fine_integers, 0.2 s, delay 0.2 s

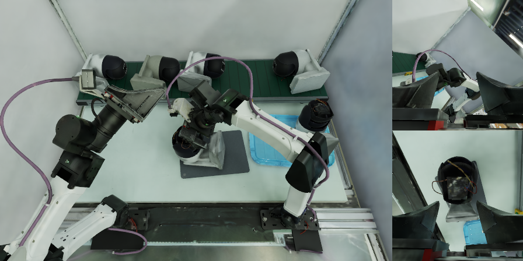R 252 20 195, 14 50 -86, 97 -25 1, 85. L 201 117 496, 68 -65 35, -63 -27 72, 86. Camera -175 8 951, 51 2 -86, 1 -100 -2
25240,2014,19490,-21712,-16871,-6151,8545,20138,11673,49552,13183,791,12917,8587

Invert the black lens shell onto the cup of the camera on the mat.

25171,2413,17999,-21775,-16662,-6613,8648,20138,11673,49553,13183,791,12918,8660
